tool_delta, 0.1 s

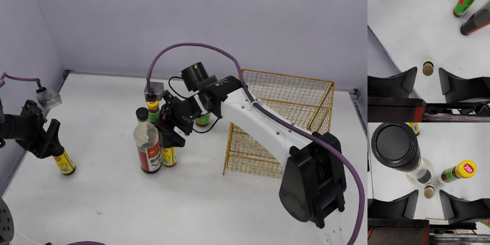R -48 628 485, -73 67 11, 15 1 99, 61. L -357 629 458, 42 74 52, 78 0 -63, 61. Camera 777, 0 77 64, 100 0 0

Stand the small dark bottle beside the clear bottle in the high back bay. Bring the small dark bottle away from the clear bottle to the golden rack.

R504501496500501499499 L500500500500500500499
